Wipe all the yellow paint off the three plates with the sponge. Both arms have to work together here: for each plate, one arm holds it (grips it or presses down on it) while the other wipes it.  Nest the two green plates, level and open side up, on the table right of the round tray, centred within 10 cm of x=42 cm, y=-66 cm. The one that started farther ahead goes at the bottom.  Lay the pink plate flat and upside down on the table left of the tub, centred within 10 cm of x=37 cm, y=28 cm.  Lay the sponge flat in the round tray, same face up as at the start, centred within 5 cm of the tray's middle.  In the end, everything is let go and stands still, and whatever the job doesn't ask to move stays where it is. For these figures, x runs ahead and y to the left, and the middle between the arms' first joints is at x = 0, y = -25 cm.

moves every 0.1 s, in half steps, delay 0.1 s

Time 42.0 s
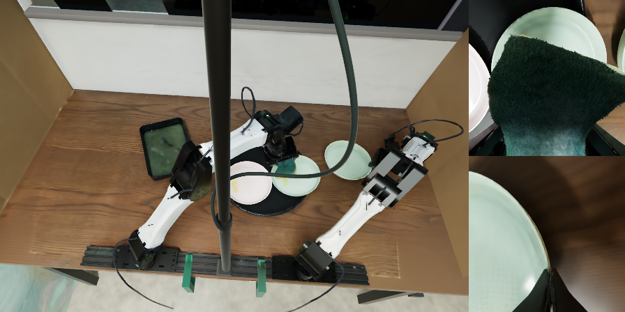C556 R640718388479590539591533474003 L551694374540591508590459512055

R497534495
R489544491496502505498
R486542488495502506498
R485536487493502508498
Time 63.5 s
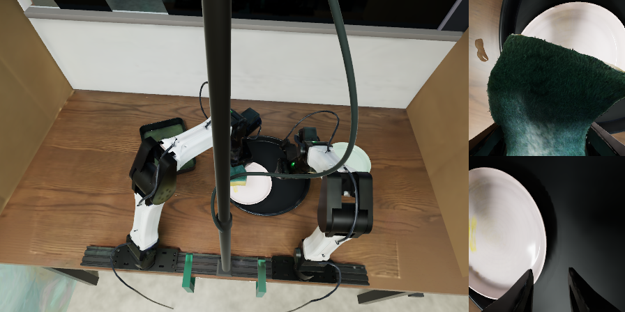C556 R546710370465591522593532517028 L507694366509600500595491529054

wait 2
R493512502502500501500
R488526505502500504500
R479548506 L509508502
R473564506495500506500 L517518504500500503490
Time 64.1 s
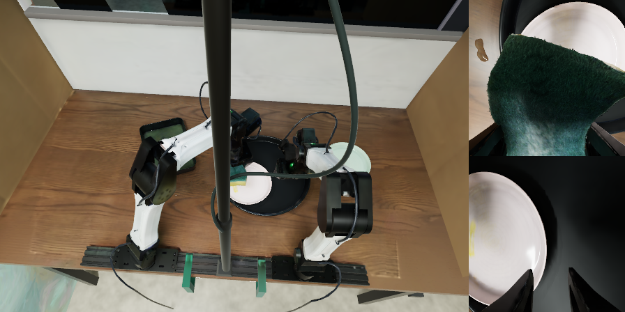C556 R545711372465590526593531519028 L507694366509600500595491529054

R470576503489500506500 L529534509
R472578499488502505500 L542546513502498504490
R479558497489502504500 L542552513505498504490
R487544494489502504500 L539552504505500504490
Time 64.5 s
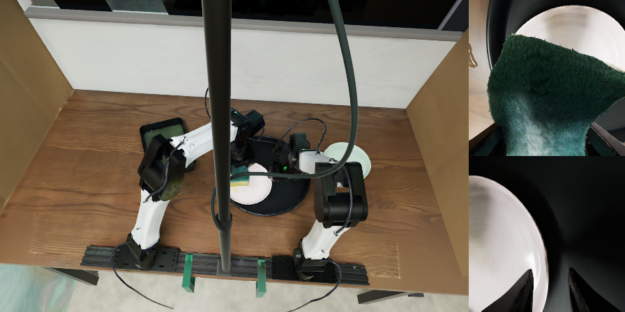C556 R541720375464589527593532520028 L510700369508600499595493530054

R495530493490502502500 L524542500
R498524493492502503500 L513534498
R497520492493500502500 L502524494
R497520492493500502500 L498522487500500506490
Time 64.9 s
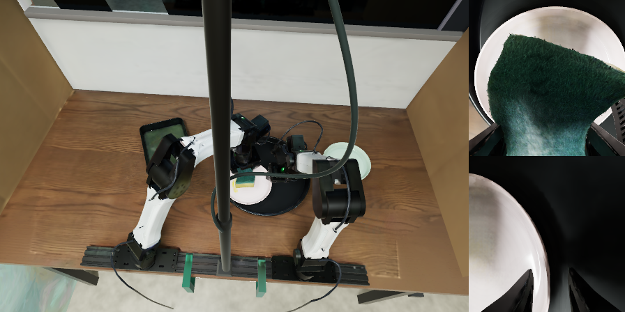C556 R540723375463589526593532519028 L515706371509600501595492530054

R497520492493500502500 L496520486499500507490
R498518493493500502500 L496518486499502507490
R498514493493500502500 L496518486499502507490
R498508496 L498516487500502506490
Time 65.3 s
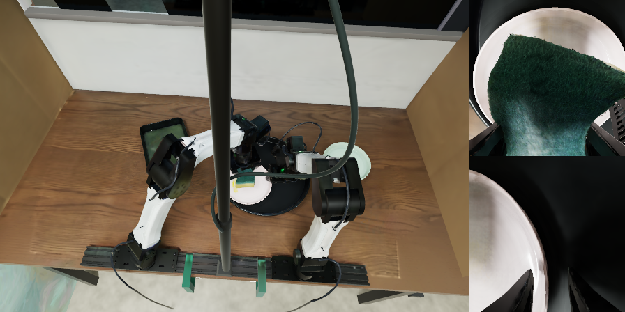C556 R540724374463590525593533518028 L515706371508600501595492530054

L496514489
L498508493
R498502499499500502472
R498502499499500502472
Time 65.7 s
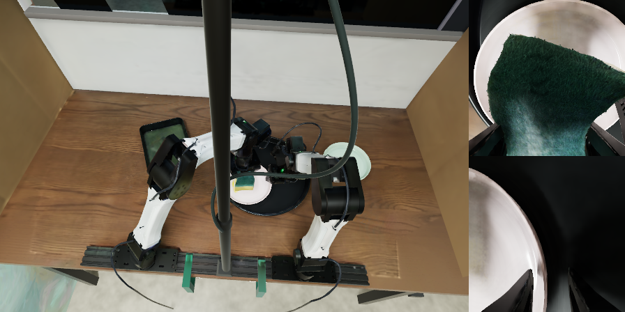C556 R540725374463590524593533518018 L514708369506600500595494529054

R498500499499500502493
R508500499
R508500499
R508500499
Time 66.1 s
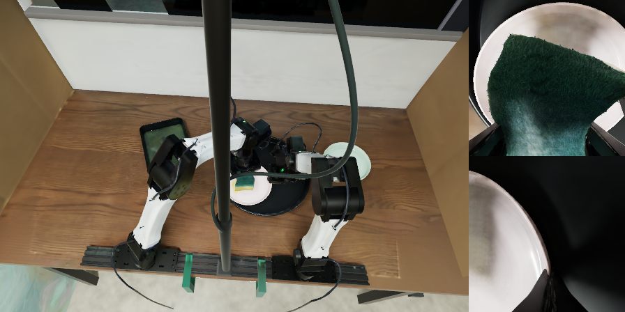C556 R539724374461589523592536517003 L514708369506600501595494530054

R507498501
R507498501
R507498501
R507498504
R507498504
R506498502
R505498504
R505498504
R502498504
R502498504
R502498504
R503498503
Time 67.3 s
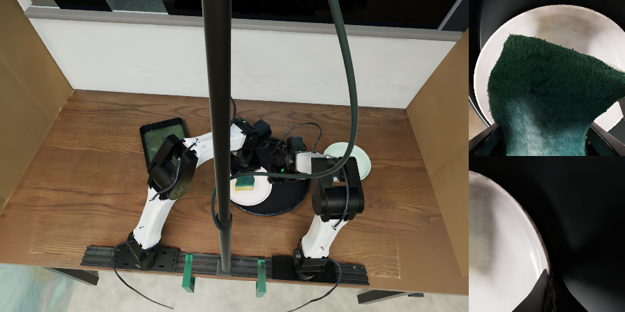C556 R539724373461589523592536518003 L514708369506600501595494530054

hold
L501518498
L501538496
L499556492500500497490
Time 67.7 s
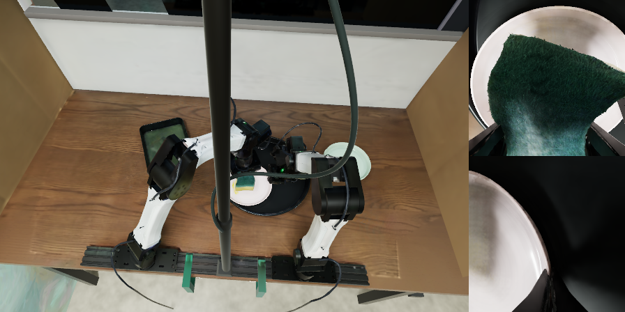C556 R539724373461589523592535518003 L515710369507600501595493529054

L498566490
L495560490
L497550492
L496540502499508502490
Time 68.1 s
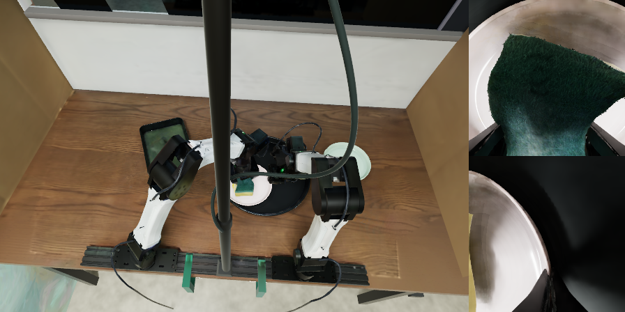C556 R539724373461589523592535518003 L515719369509600503595491529054

L495534509497516503490
L486522517500532503490
L479516521500544503490
L481516494499518502490
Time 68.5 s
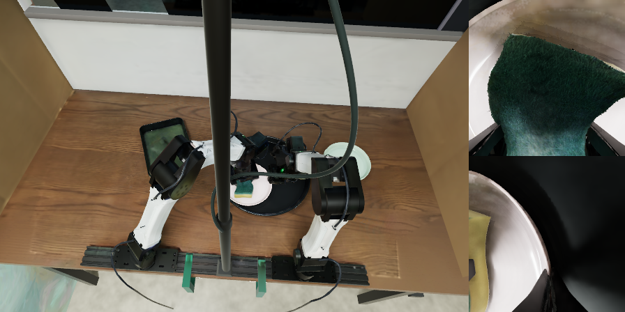C556 R539724373461589523592535518003 L515722369509600503597491521054

L484516467496488502490
L501514450493454502490
L517512444487430502490
L535512472489440501490
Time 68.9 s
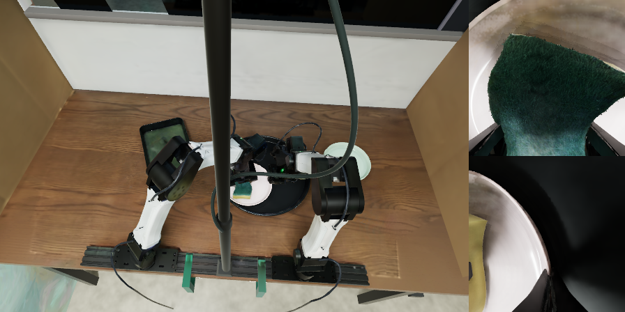C556 R539724373461589523592535518003 L514722367509599506596490526054

L542510497487458499490
L531510532491498498490
L515510556496532499490
L487510552500558500490
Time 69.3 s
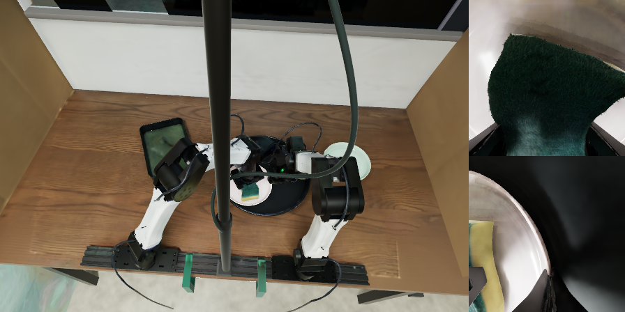C556 R539724373461589523592535518003 L519722367507600504591492541054

L461512548502572501490
L450514515503550503490
L448516481502526504490
L461516453498484506490
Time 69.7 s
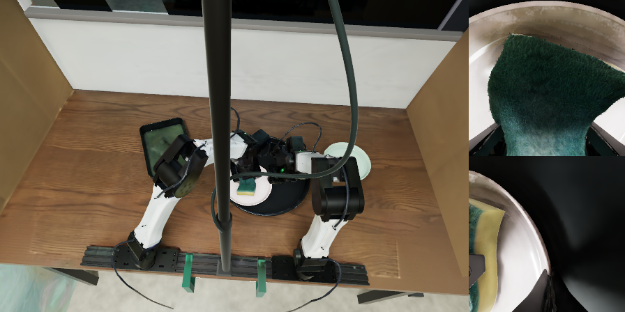C556 R539724373461589523592535518003 L517722371511599503598488517054

L482516439492452506490
L511514454489436504490
L536512468487432502490
L537508497489458501490
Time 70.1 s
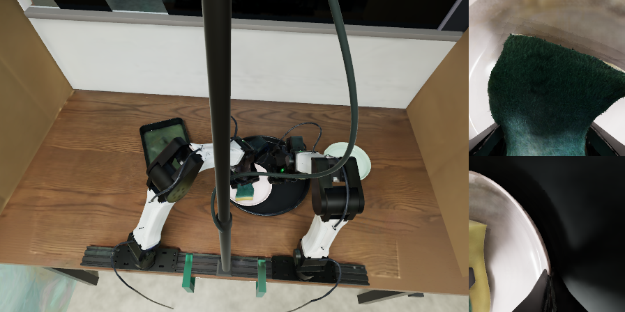C556 R539724373461589523592535518003 L515722366509599506594490534054

L533504526490486499490
L513484527493500499490
L500464521495506496490
L485436514498504496490
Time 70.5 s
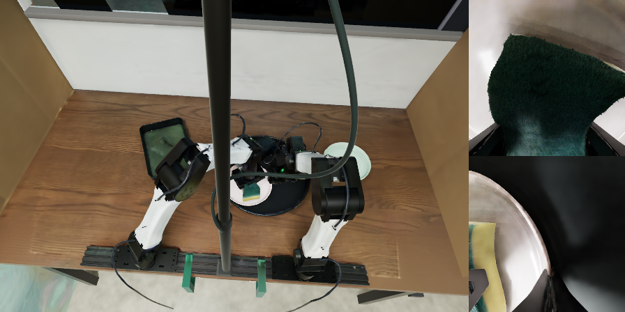C556 R539724373461589523592535518003 L519722366506600503590493543054

L480412511501504496490
R509494508 L480364504505502491490
R518488513 L485324502509502484490
R525474520 L492324509513512482490
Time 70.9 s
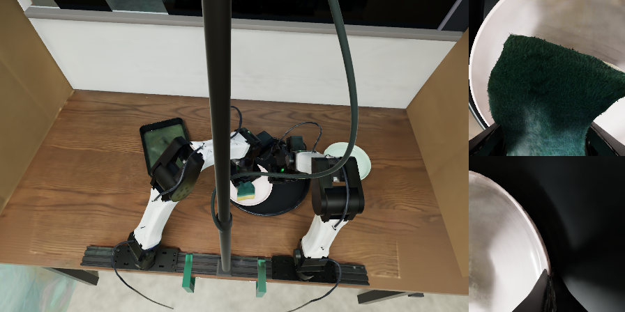C556 R540724374462590522592534518003 L513712363501600497590501543054

R527462521 L499346513513524485490
R521442510503514508498 L511406520512550489490
R513426498505528512498 L520450528514574493490
R543428514505538515498 L526474531513590498490
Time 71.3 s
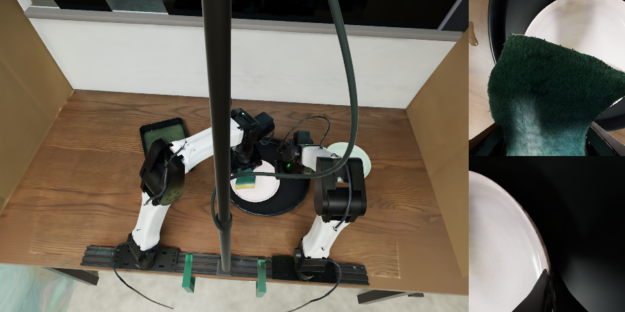C556 R547719375468592523595529513003 L514692363506600502595493530054

R579446531503542518498 L528488532511598502490
R610468553498540517498 L531500532512602505490
R618476566498534517498 L529502531513606506490
R615482569497528521498 L529498531513606506490
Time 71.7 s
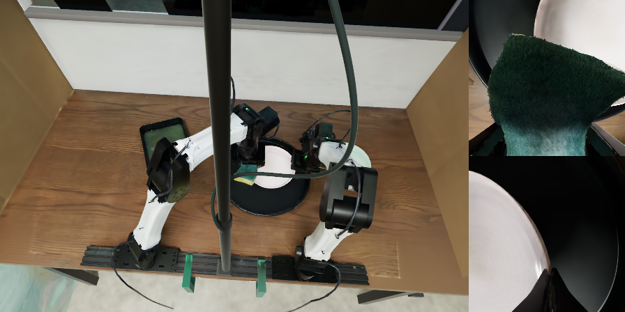C556 R564709381475591532595529491003 L519691367508600504599492485054

R611482568495526524498 L529496531516608506490
R601470567488524535498 L532498530516608506490
R593460567486526543498 L530498529515608507490
R577460567490524545498 L534504527513604506490
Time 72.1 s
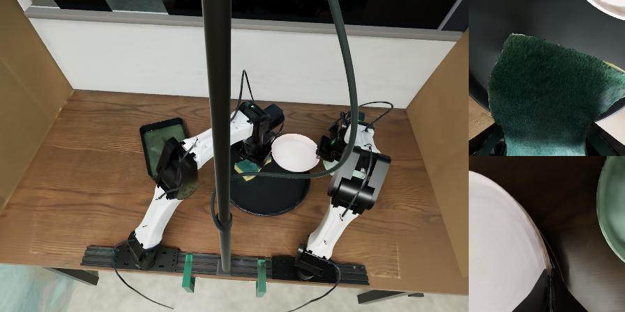C556 R587705389476593527589532469003 L523691371508600505579497439054

R564464564493524542498 L536510529513602506490
R527480548500514534498 L545546531509578505490
R500496534505508528498 L550578533503554505490
R480502520506504524498 L553608533499532507490
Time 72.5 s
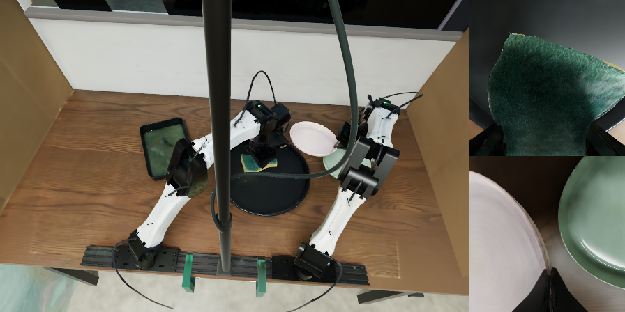C556 R601700396469592524582538457003 L529696376508599506547501412054

R477504517506504524498 L550620533498518506490
R478506516506504524498 L539606526499510504490
R477506514504502522498 L527588518497508503490
R481504513504502520498 L516550512500506500490
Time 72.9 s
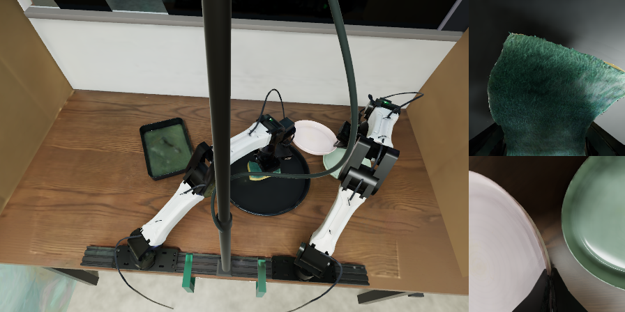C556 R601700397467591524580541457003 L535717379503600502539500408054

R485500511505502515498 L514526512503506497490
R488494508506502511498 L509506508503504497490
R493494505505500507498 L503504503
R494496500 L500504500
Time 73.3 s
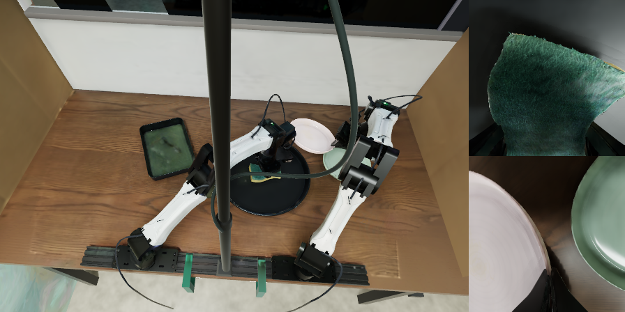C556 R599700398461588526577547457003 L537721381504600502538501408054

R497498500 L502504501
L502506501500504500532
L502504501500504500532
L500504500500504500524
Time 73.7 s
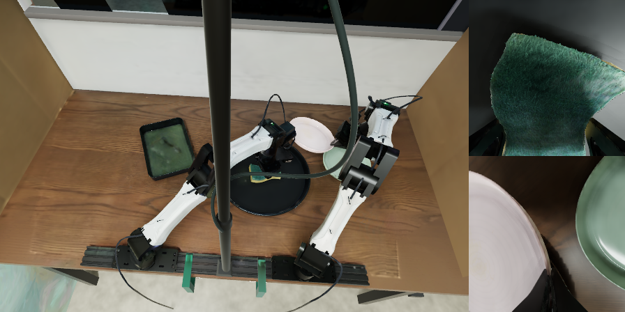C556 R598700399460588527576548457003 L537721381504600502538501408072

L500504500
L500504500
L498504499
L498504499
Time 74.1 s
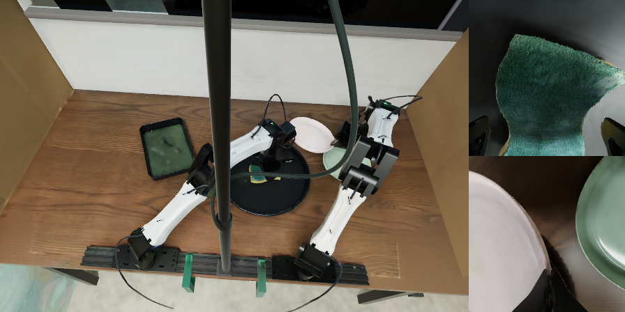C556 R598700399460588527576548457003 L537721381504600503537501407085

L498504499
L498488499
L498472499
L502432501505500494500
L509394508512500486500
L518376513527518481500
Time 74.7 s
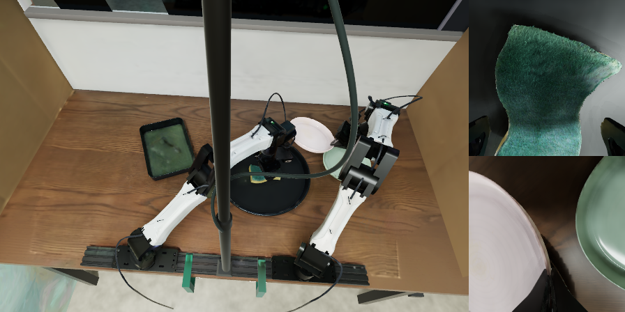C556 R598700399460588527576548457003 L536719380502600501537500407085

L533356520545534473500
L537362519558556476500
L531384513563568486500
L525410514565574496500
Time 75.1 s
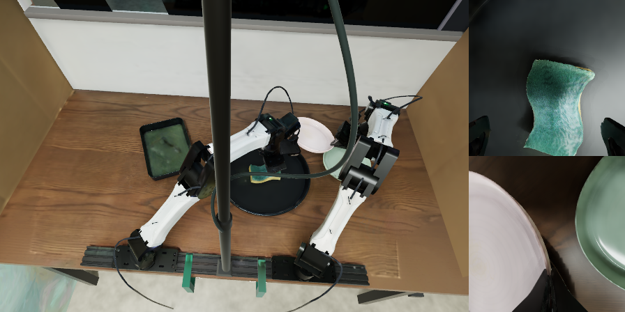C556 R598700399460588527576548457003 L543704383518596521520517404085

L518426516565576501500
L518424516567578503500
L521416516570580502500
L524410513571580501500
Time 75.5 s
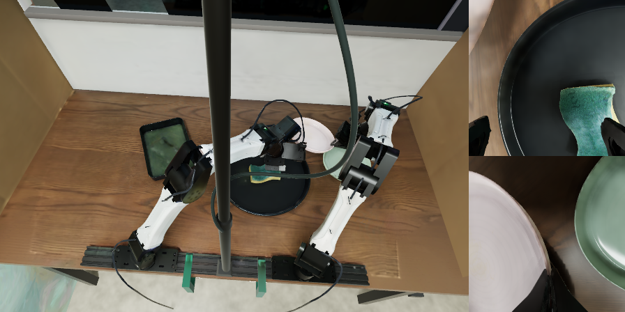C556 R598700399460588527576548457003 L549698386536584541486549414085

L526410507570580502500
L523420504563574504500
L523426501556568503500
L511440496537548500500
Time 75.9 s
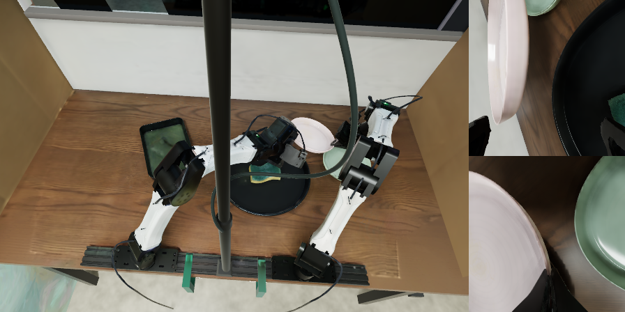C556 R598700399460588527576548457003 L556690388555567550459574447085

L498448499521528500500
L492450503511514496500
L492446506507506492500
L492446506505504491500
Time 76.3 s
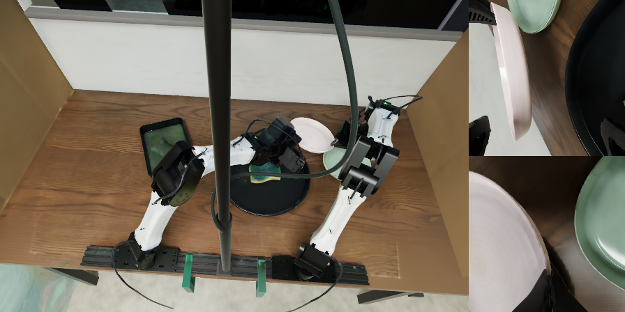C556 R598700399460588527576548457003 L558690387560564547448577462085

L491446508504502490500
L492452506504500490500
L496470502501500493500
L498492499
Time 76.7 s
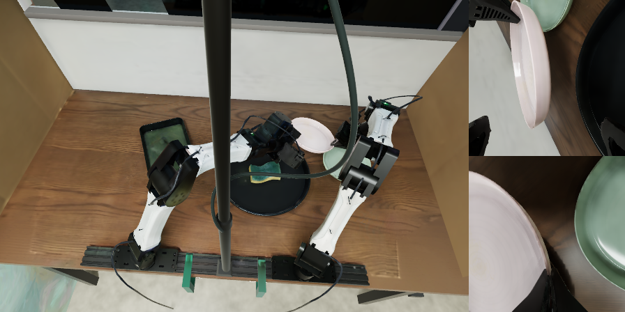C556 R598700399460588527576548457003 L556683388563561548451579464085

L500506500
L500508500
L499508502
L499508502
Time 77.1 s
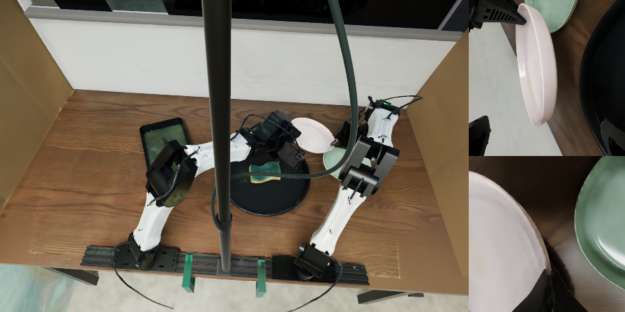C556 R598700398460588526576548457003 L557682388564560548451580465085

L499508502
L500506500
L500504500
L502504501
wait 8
L511512509
L522520517
L540534530
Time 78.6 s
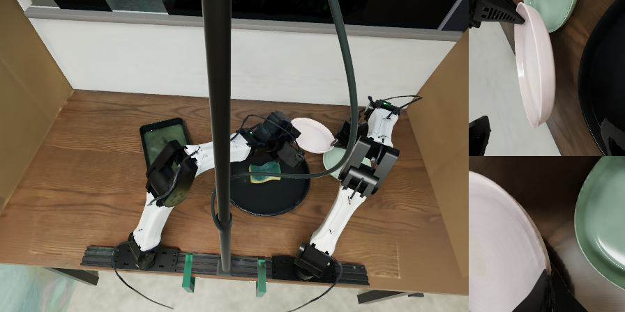C556 R598700398460588526576548457003 L557683388564561547451580464085

L552540540
L558540546
L558538546
L545526537
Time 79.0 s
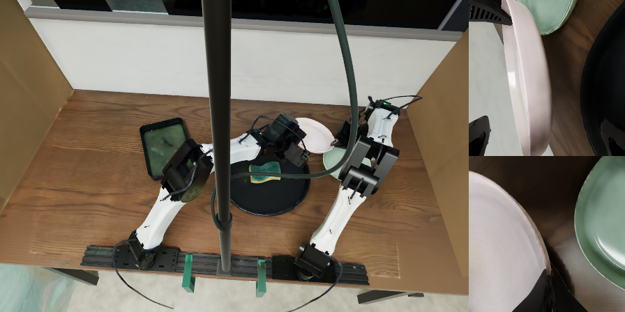C556 R598700398460588526576548457003 L565692394564561547451579463085

L533518526
L518504516
L511498509
L505498507
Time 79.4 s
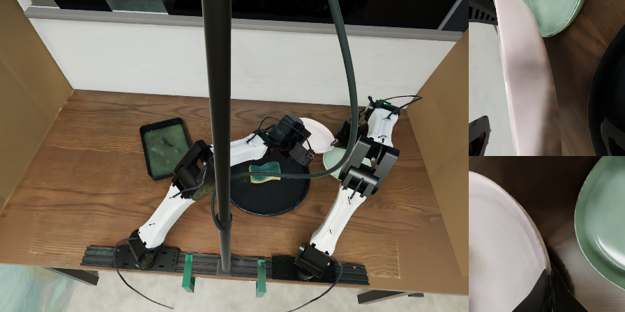C556 R598700398460588526576548457003 L569695398564560547451580464085

L505498507
L503500505502500501460
L503500505502500501460
L502504504502500501460
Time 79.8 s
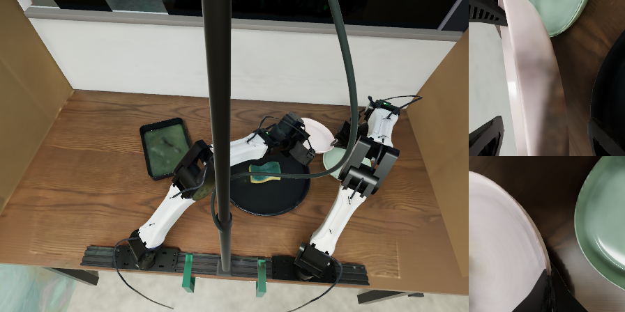C556 R598700398460588526576548457003 L570694398564560547452580464055

L500502503502500501460
L500500503502500501465
L502494504503500500486
L503494503501498498486
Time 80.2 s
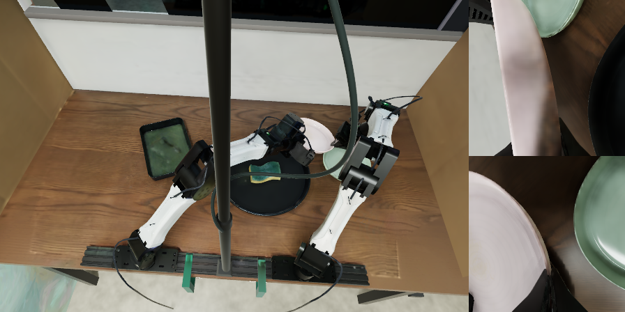C556 R598700398460588526576548456003 L570696398564561547451579464014

L503494503501498498486
L502494501
L500494503
L502494501
L502494501
L500494503
L500494503
L500496503
L500494503
L500496503
L499496502
L499496502
L499496502
L499496502
L499496502
L499496502
L499496502
L499496502
L499496502
L499496502
R500500500500500500522
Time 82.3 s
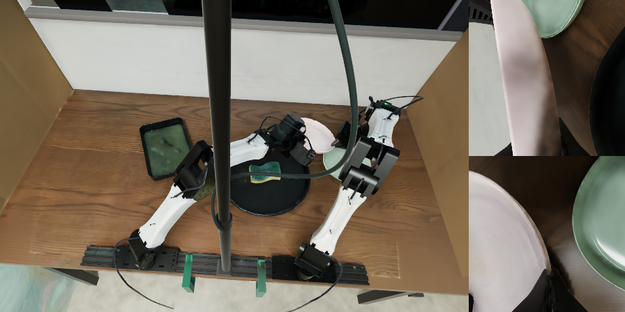C556 R599700398460588527576548456003 L570696398564561547450579464014

R500500500500500500522
R500500500500502500514
L502502491500508503490
L504502490499510502490
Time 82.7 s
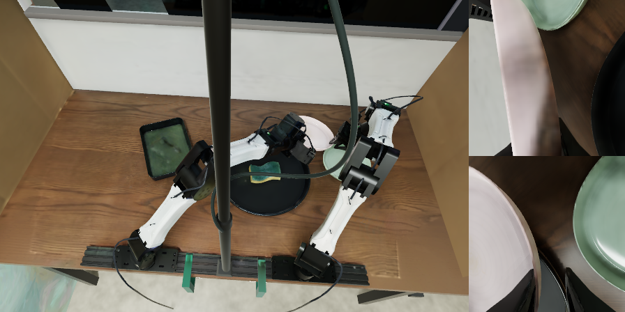C556 R599700398460588527577548458024 L570695399562560551453580462014

L504502490500510503490
R504496495 L505502491500510503490
R508488494 L504502493502508501490
R520458486 L502500494
